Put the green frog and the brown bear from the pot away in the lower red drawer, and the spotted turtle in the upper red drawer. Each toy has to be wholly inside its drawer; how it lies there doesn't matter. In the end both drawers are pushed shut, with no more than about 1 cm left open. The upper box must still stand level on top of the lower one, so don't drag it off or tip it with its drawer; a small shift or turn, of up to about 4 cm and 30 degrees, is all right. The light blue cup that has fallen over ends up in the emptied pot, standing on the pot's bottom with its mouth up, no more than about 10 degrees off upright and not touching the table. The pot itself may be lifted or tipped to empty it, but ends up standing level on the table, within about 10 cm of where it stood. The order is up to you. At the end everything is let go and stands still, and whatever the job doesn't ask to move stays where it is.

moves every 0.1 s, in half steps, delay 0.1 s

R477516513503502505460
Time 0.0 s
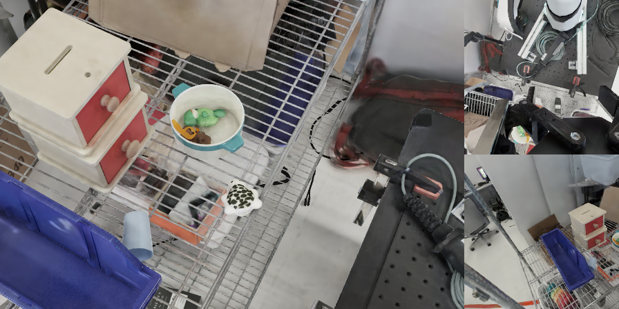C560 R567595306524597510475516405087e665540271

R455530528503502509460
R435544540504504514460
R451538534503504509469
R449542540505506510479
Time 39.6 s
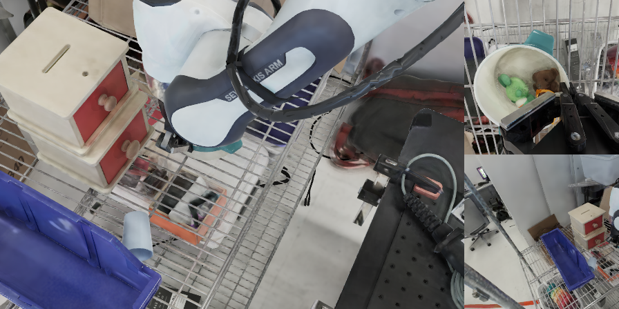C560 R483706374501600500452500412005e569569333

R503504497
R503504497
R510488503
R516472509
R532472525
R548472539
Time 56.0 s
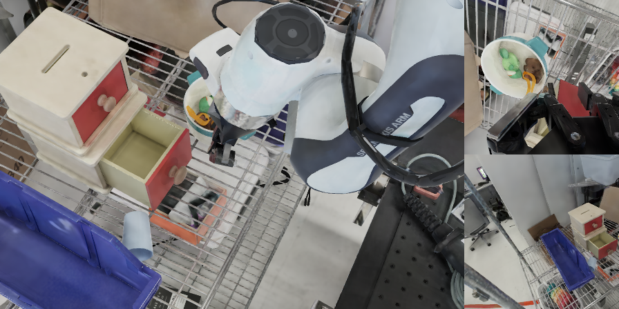C560 R495693371477595523490521403039e577551320

R501508587509460473500
R496514577506464477500
R492518563504470480500
R489520541502480486500
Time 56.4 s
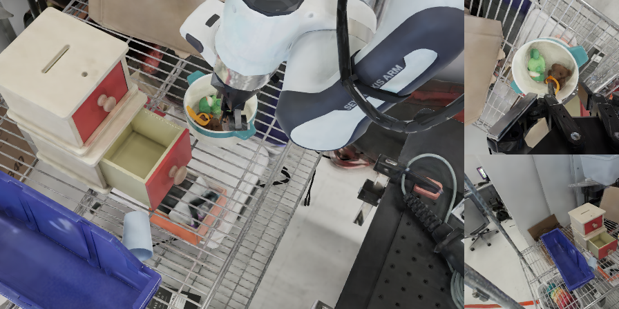C560 R498691384485596523512525404039e580552327

R489518534502484488500
R489518528499484489500
R489514526499486489500
R491514527501488492500
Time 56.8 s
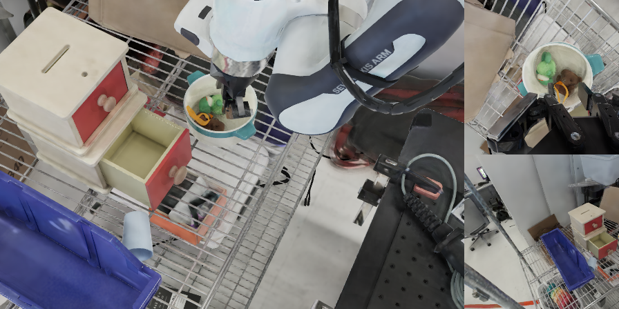C560 R498692389488597523522525406039e580554330

R492514525501490492500
R491514522501490492500
R491514520501490492500
R489514520501490492500
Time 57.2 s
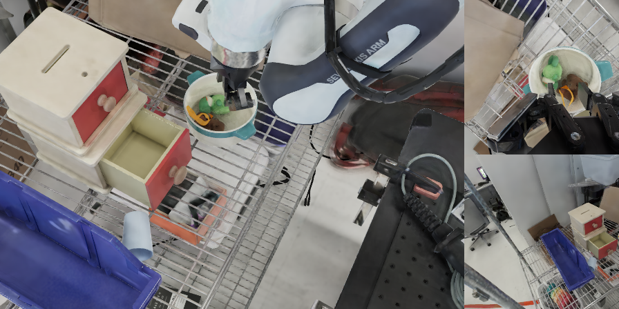C560 R499692392490597523527525407039e580555332

R489514513500492494500
R489514509499496496500
R488512505
R489512503
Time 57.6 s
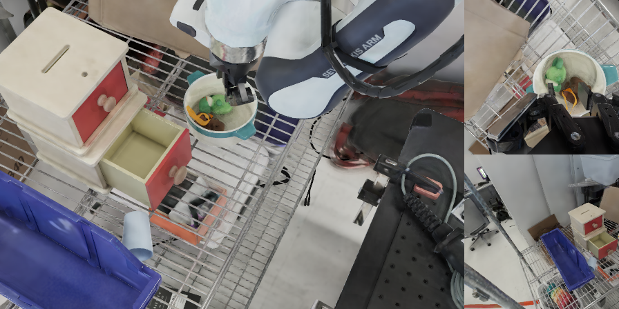C560 R499693394492597524531525408039e580556332

R489512501
R489512501
R491512501
R493508502
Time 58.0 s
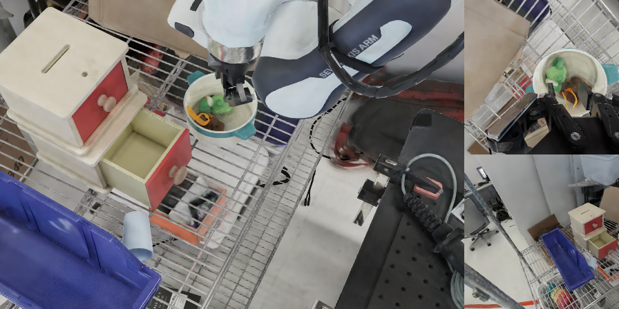C560 R498693394492597523531525408039e580556333

R496506501
hold
hold
R501496498
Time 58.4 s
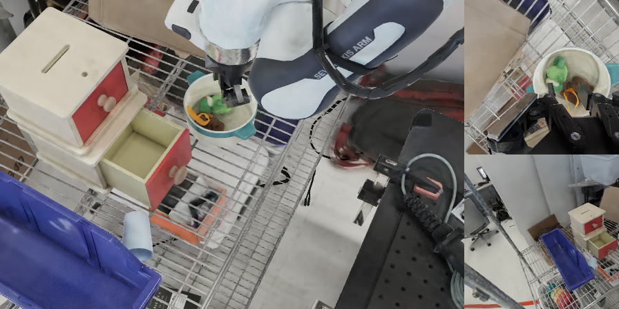C560 R498695395493597523531524408039e579558333

R501496498
R501496496
R501498496
R503498497
R503498499
R504498499
R504496499
R500520506500514500500
R494544511500528500500
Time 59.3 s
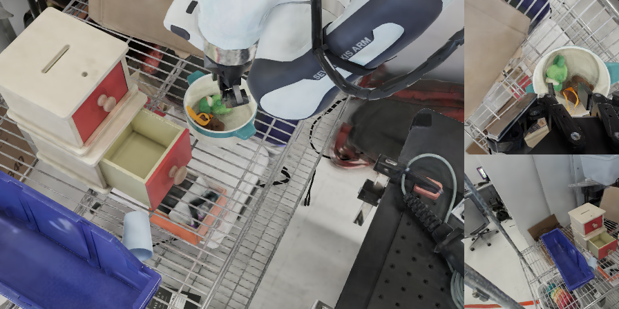C560 R497695394493597523531524408039e578558333

R493562516500528500500
R486574518499524502500
R486560518501514503500
R487554521501510503500
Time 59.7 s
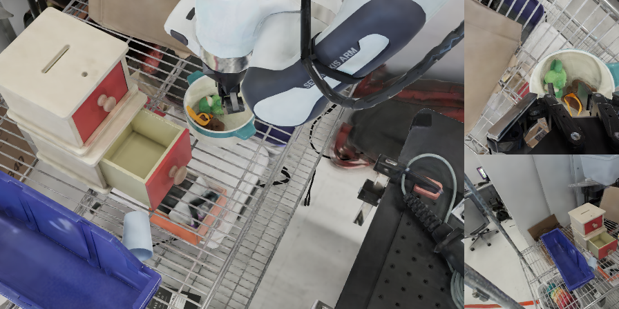C560 R498701395496597523522523405039e575561334

R484546522503506503500
R485540520503506505500
R484540518503504505500
R484536516503504505500
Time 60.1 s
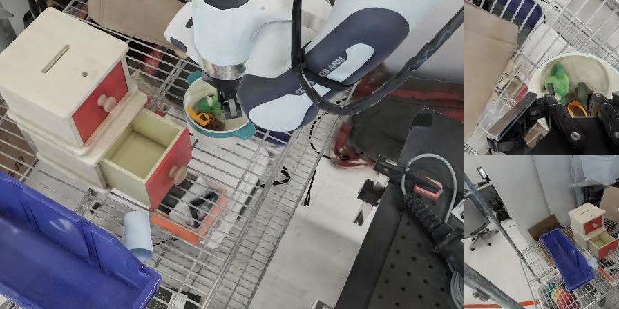C560 R498706396498597522521522405039e573566336

R484534516503504505500
R484532516504504506500
R484532516504504506500
R485532514504502508500
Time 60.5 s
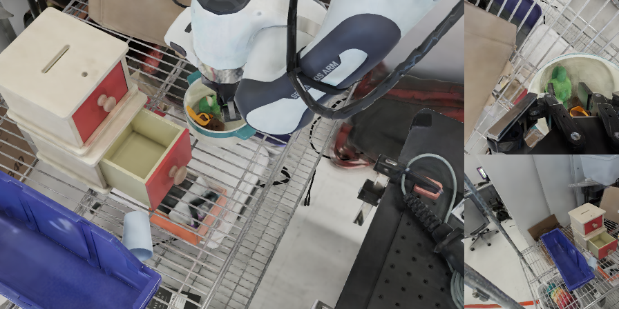C560 R498710397498598522520522405039e572569337

R483528513504502508500
R486522512504502508500
R486516512503502505500
R486514510503502505500
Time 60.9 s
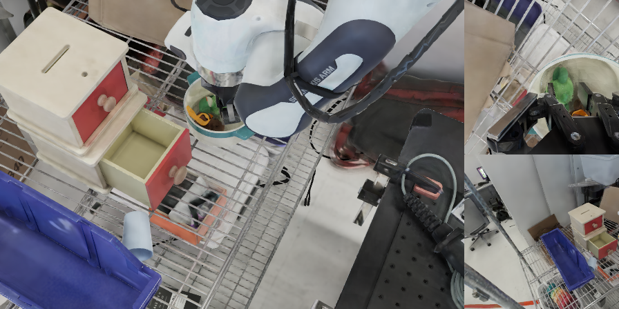C560 R497712398498597522520522405039e571570337

R489512509503502505500
R489512507503502505460
R491512508503502505460
R494510506503502505463
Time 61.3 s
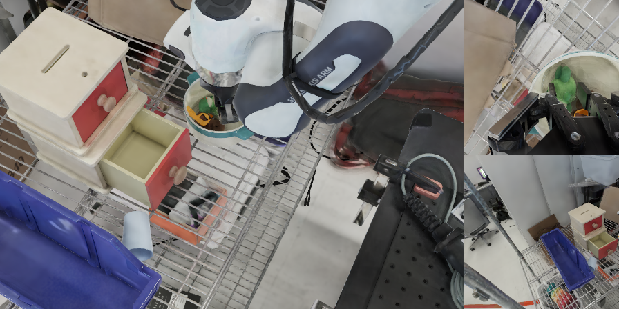C560 R496713399497597523519523405027e570571337

R497506503501502503473
R500506500502500501472
R500506500500500500472
R501506498
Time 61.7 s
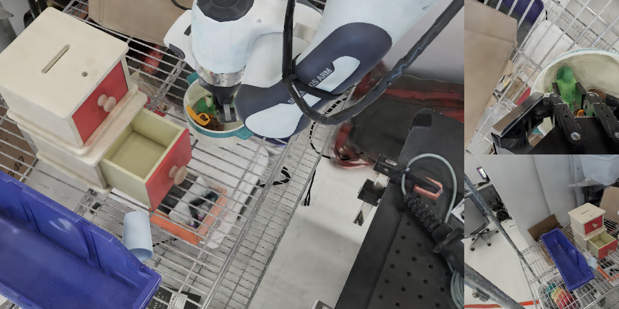C560 R496713399496597524518524405027e570572337

R501506498
R501506498
R501506498
R501506498
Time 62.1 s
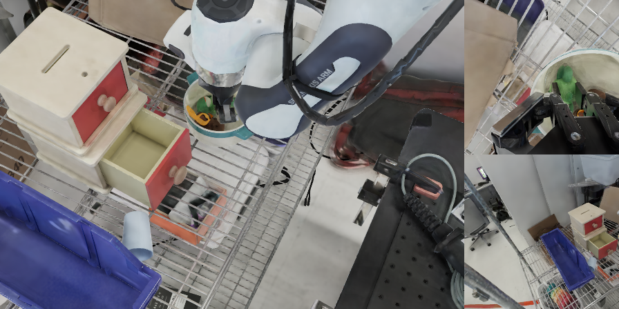C560 R496712399495597524518524405027e570571337

R501506498
R501506498
R501506498
R501506498
R503506499
R503506499
R503506499
R503506499
R503506499
R503506499
R503506499
R503506499
R501478490
R502450482
R501410477
R502372473
R507340466493504502490
R515324461487506502490
R524362459487506502490
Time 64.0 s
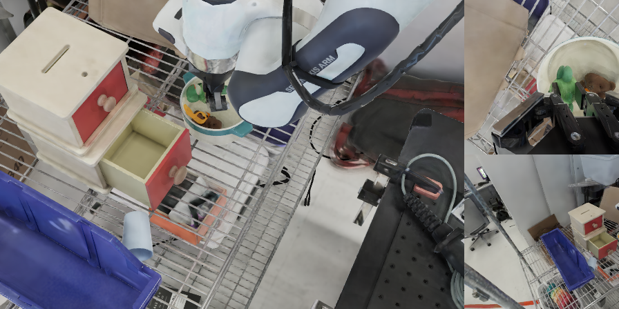C560 R491701399492597525517526405027e573566335

R512400443482506503490
R498438423477506505490
R481458410472506508490
R468464405470506509490
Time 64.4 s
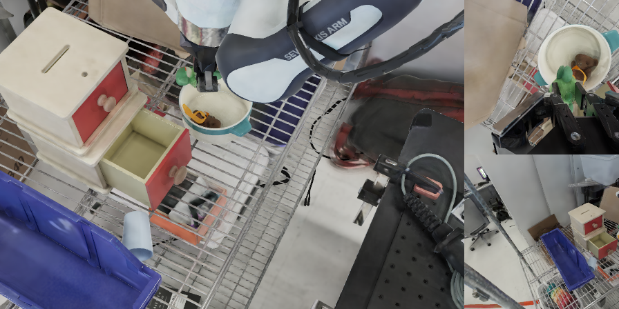C560 R488688394489597520510521403026e578558333

R463464408472508508490
R459464413472506508490
R454462416472508508490
R449462418472508508490
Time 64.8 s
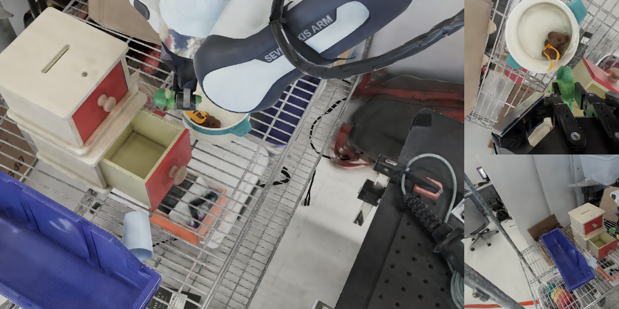C560 R480686382483598509504510401026e578558332

R451466425474508508490
R464472442479506506490
R470476450480504504490
R474478456482504503490
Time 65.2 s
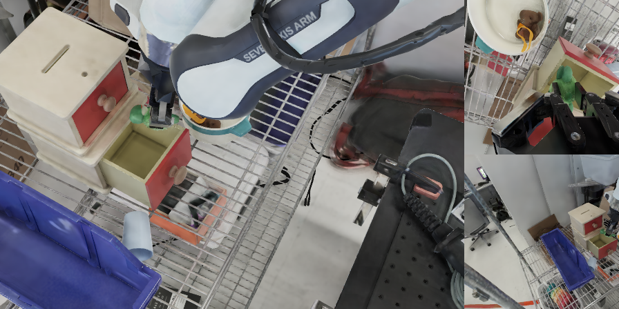C560 R472684373478597501499501400026e577558332

R476476458482504503490
R479476462483504501490
R482474465485502501490
R485474468485502499490
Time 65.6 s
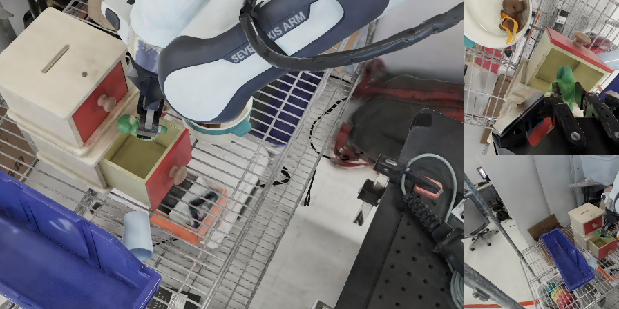C560 R467684368475597496496495400026e576560333

R488474471487502500490
R490474472487502500490
R490474472487500500490
R492474472487500500490
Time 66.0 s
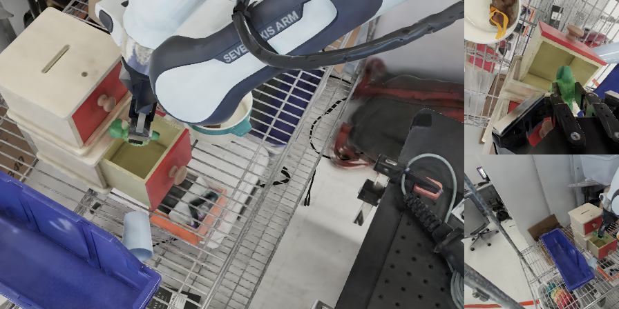C560 R465684366474596494495493400026e576560333

R495474475490500499490
R500476481490498499490
R503476484492498498490
R505476485492498498490
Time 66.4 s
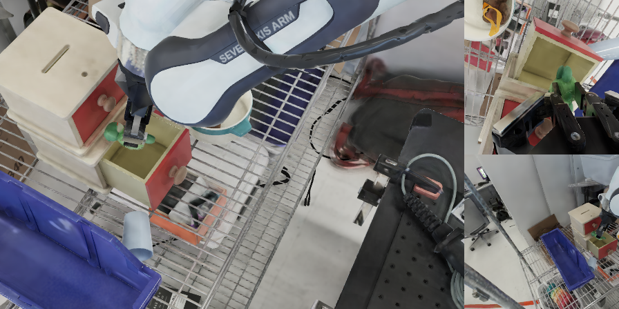C560 R464684365473596493494491401026e575561333

R505476485492498498490
R505474485492498498490
R504476487494498498490
R507480492
R508486494
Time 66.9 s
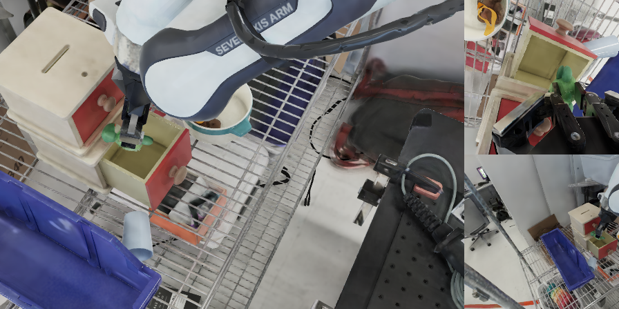C560 R463682363474596490493488401025e576561333

R509492497
R509496499
R507500498
R507502498
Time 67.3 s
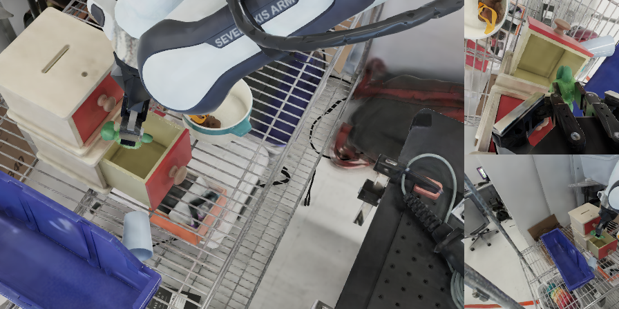C560 R463680363474596489494488401025e576560333

R507504498
R507502498
hold
hold
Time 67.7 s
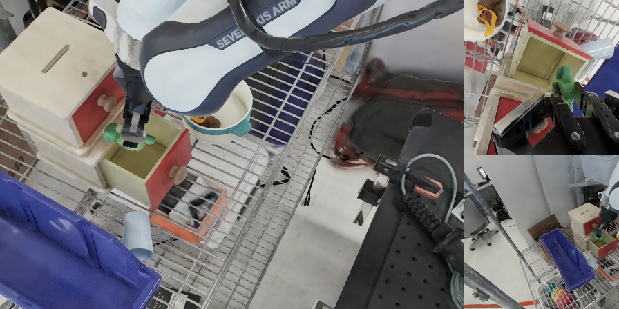C560 R464681363475596489495487401025e577560333

hold
hold
R497500503
R495502503
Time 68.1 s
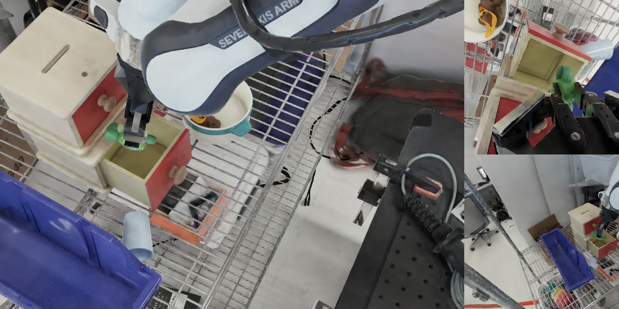C560 R465680363475596489495488401025e577559333

R495502503
R495502503
R495502503
R497502501
R497502501
hold
R498504499500500500477
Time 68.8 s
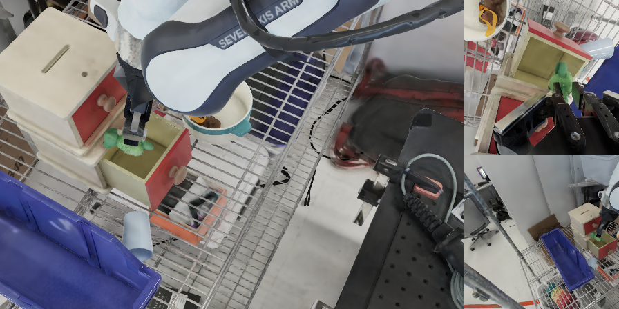C560 R464680363474596490495488401017e577559333

R500504500500500500488
hold
hold
hold
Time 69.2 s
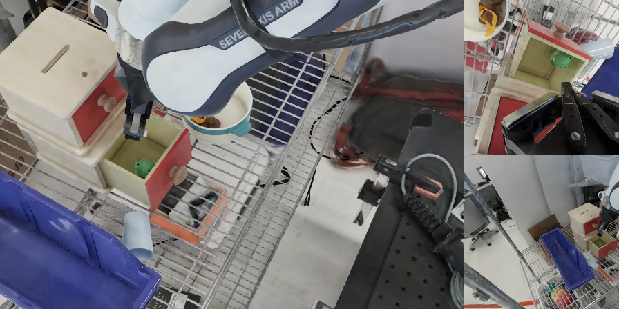C560 R465680363474596490495488401000e577559333

hold
R496520499
R494536498
R495554496
R494564498
R496566501
R493566502
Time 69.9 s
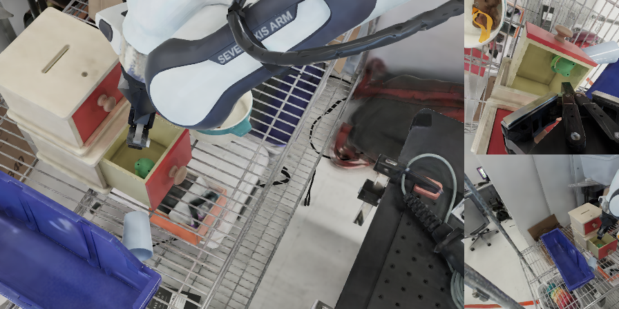C560 R465687362474596489494487401000e575562334

R492562504
R490562505
R487554506
R485550506
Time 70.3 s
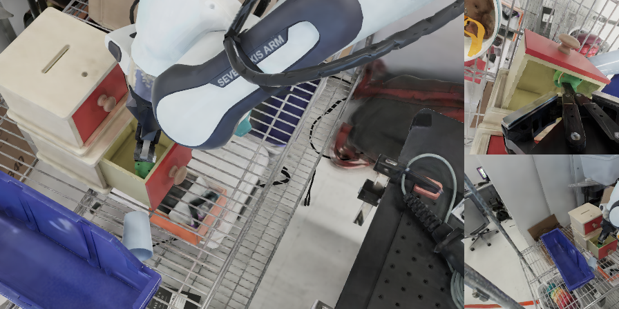C560 R466696362474596489494487401000e573566336

R491544503
R492540499
R492534499
R492524499
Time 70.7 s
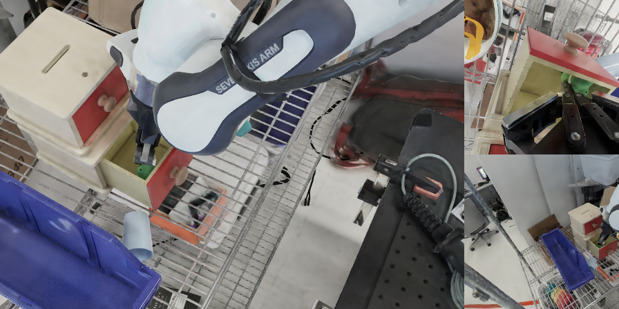C560 R465699363473596490493487401000e571569336

R492518499501496496536
R492516498501496496536
R494516498499496496533
R497516495499498497524
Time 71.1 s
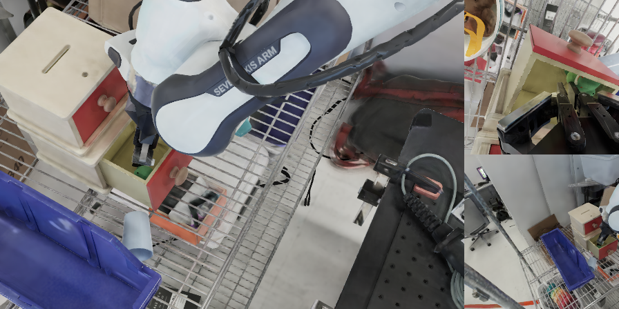C560 R464700363473596490494488401016e571570336

R501514492497498497514
R505512491
R506508489
R506508489
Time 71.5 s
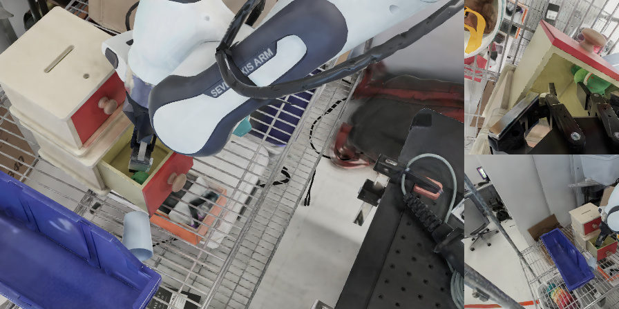C560 R463700364473596490495489401036e570571337

R506508489
R506508489
R506508489
R506508489
R506508489
R506476489
R506444489
R506412489
R506382489
R506390494
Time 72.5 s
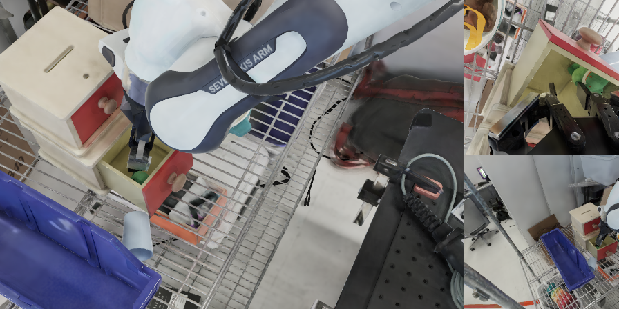C560 R463698363474596490496488401036e571570336

R511410497
R517438499
R519460500498506499500
R520468498496506501500
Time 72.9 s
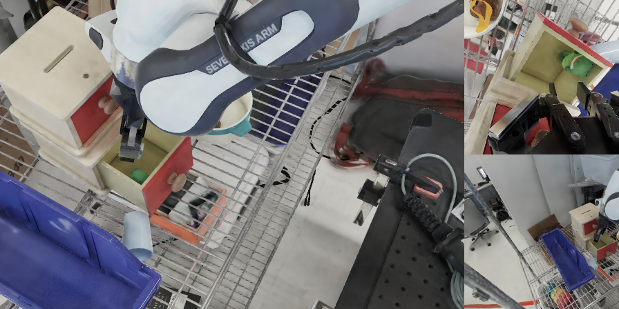C560 R462689363475596490498489401036e572565334

R518468497497506501500
R518468497497506501500
R514472496
R510480495
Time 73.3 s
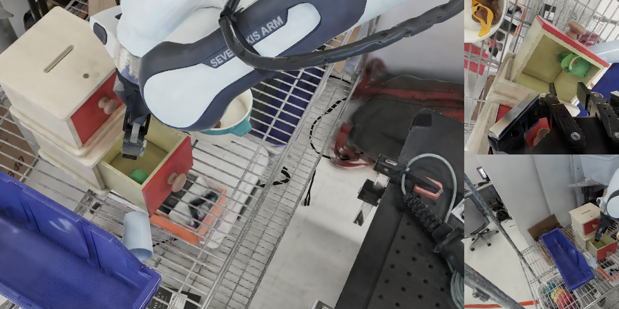C560 R463687363474596489496488401036e574564334

R504492495
hold
R496506499
R495506503
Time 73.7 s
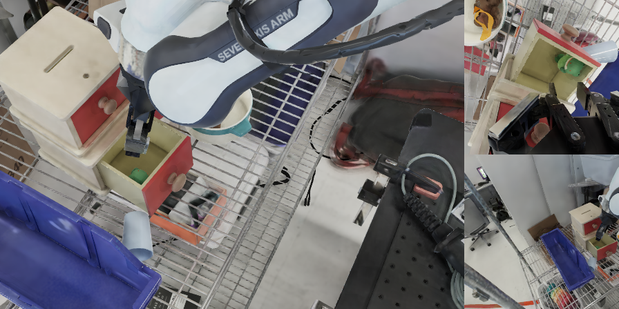C560 R465685362474596489495488401036e576561333

R492506504
R492504504
R492504504
R492504504
R492504504
R492504504
R492504506
R492502506
R492502504
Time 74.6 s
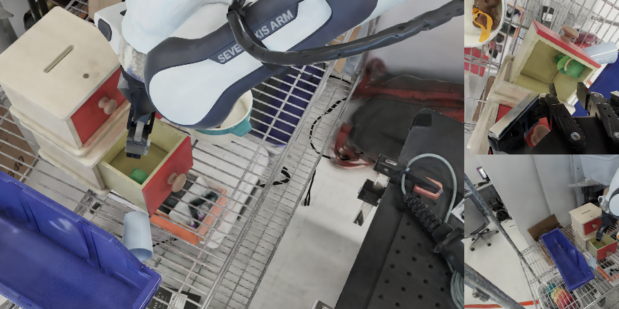C560 R465685362474596489495487401036e575561333

R495500503
hold
hold
hold
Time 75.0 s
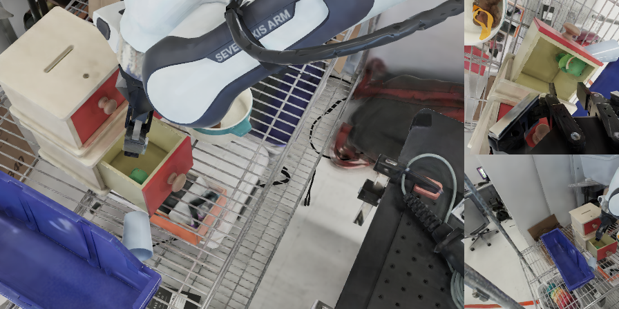C560 R464685362474596489495487401036e575562334

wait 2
R523498520497506497508
R546496540494512494508
R559494551490516491507
R577490561489518488500
R583484561488520486500
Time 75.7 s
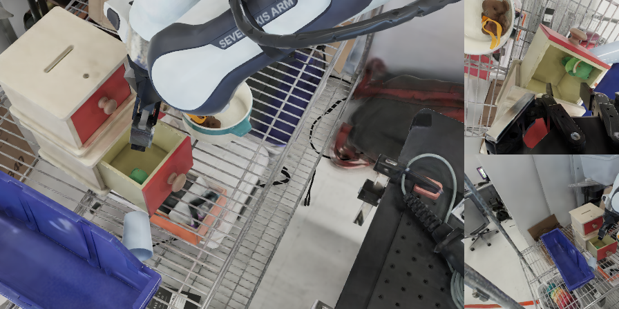C560 R468686367475596488489485402044e577562335

R579480553490520486500
R580478551490520486500
R583478550490522486500
R580480545490520486500
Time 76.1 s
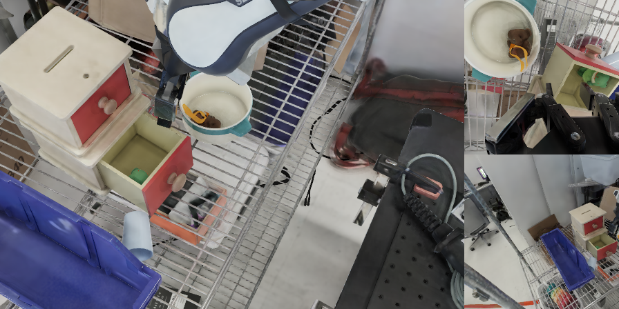C560 R477685377478597486479481404044e580561338

R581490547488524486500
R580498545489524484500
R573504541489524484500
R553500526491518489500
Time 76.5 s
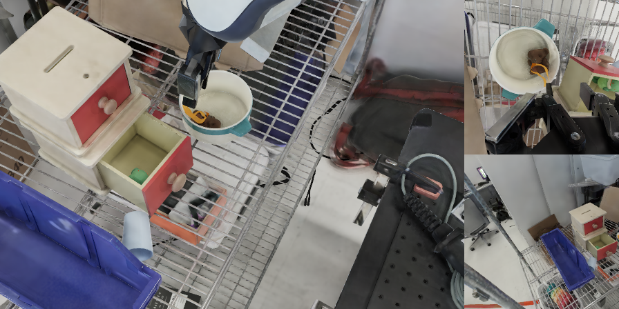C560 R488685385482597483468478408044e583560340

R532512511490516491500
R519520500492514491500
R513528498492512491500
R511532499494512492500
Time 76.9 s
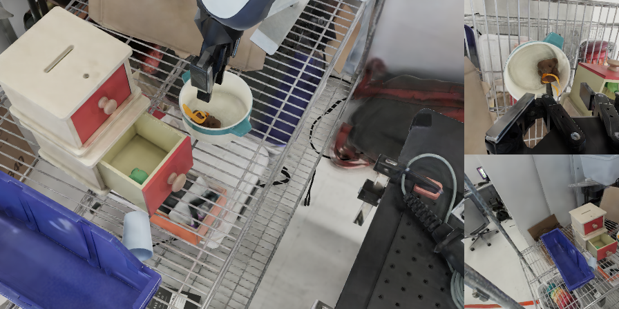C560 R492687388485597481461477411044e584560341

R508530501494510492500
R508526502494510492500
R506522502496508492500
R508520502496508492500
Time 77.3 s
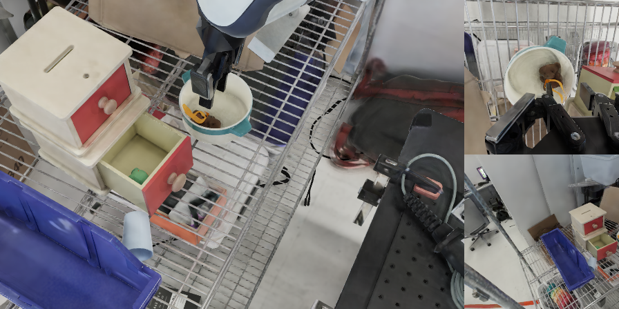C560 R493692388486597480457476413044e583563342

R508518502496508492500
R508514501496506494500
R506508500497504495500
R506504500497504495500
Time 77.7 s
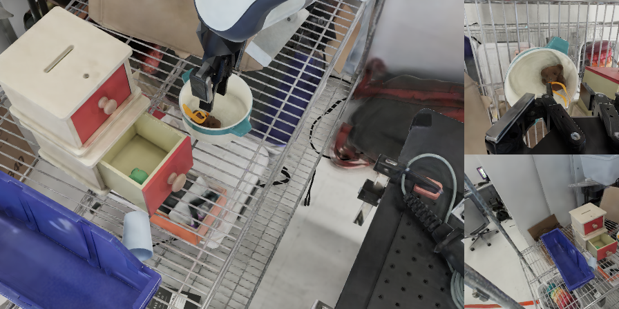C560 R493694388487597480455476414044e582564343

R506500500497504495500
R506500500
R508500501
R506500500
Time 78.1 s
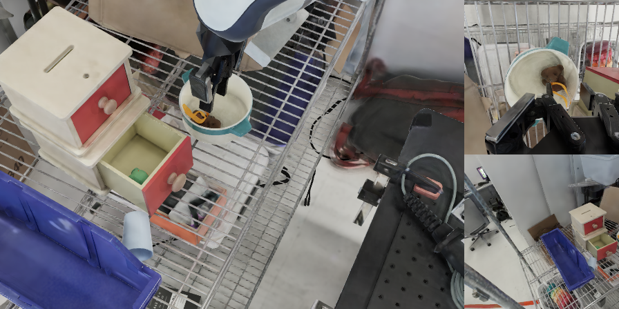C560 R494695388488597479453476415044e582565343

hold
hold
hold
hold
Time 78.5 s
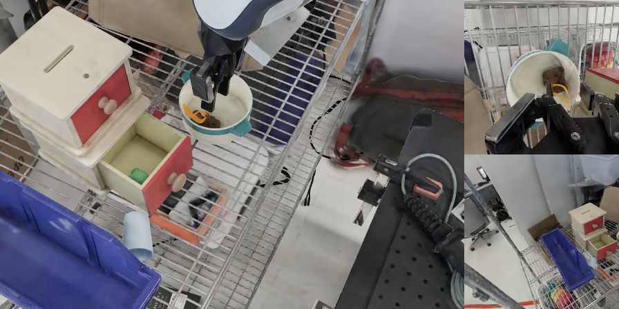C560 R494695388489597479453476415044e581565343

R496516501497500503500
R492530504494500504500
R488546505492500506500
R487554508491498508500
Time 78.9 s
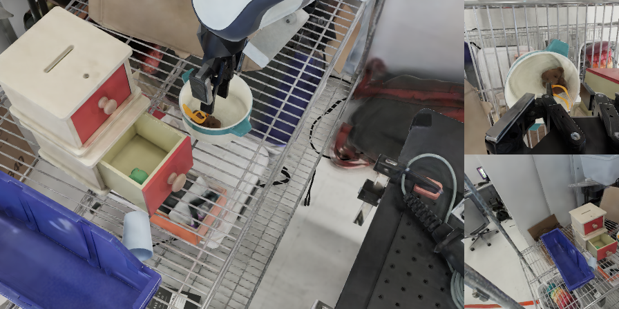C560 R494696388488597478452475416044e581566344

R487558508491496508500
R487556508493496508500
R487554506496496507500
R486552504498496508500
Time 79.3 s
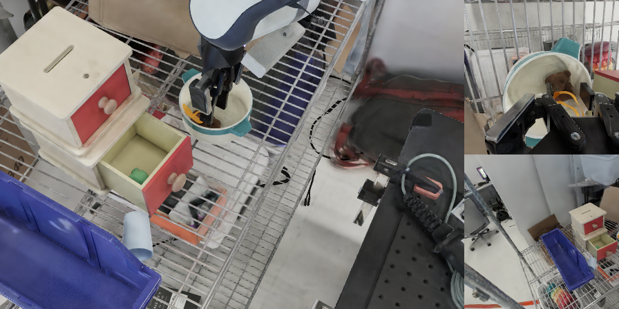C560 R493705388488596474451471418044e579573347

R486546504499496508500
R486542504499496508500
R485526506501496509500
R485514506503496509500
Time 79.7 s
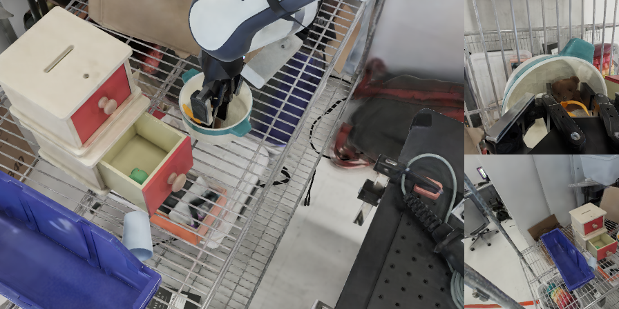C560 R493712388488595472451470418044e578578349

R485504506503496509500
R485500506504496508500
R491496514511496504500
R500496521519496500500
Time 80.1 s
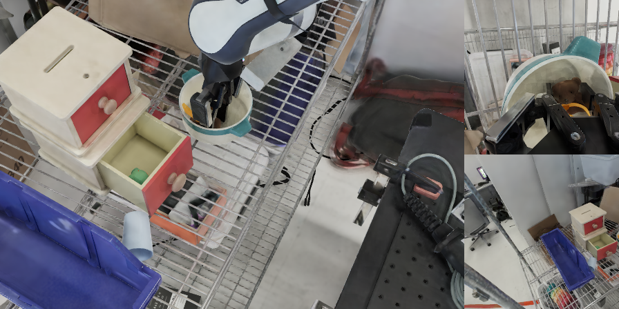C560 R493713388488595472452470418044e577579349

R508494526525496493500
R518494529527498488500
R520490521523500488500
R521486519522500490500
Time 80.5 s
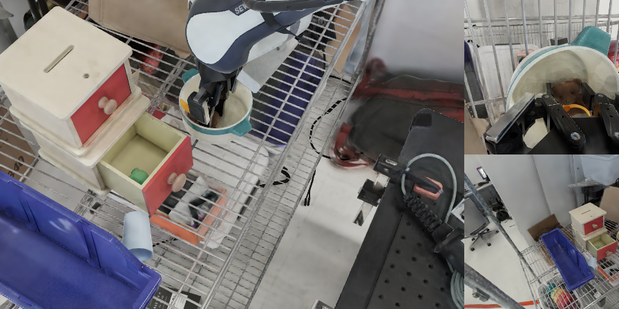C560 R492714391490597480452477415044e575579347

R525484521520500490500
R529484520522500490500
R529486514518500491500
R525488506515500494500
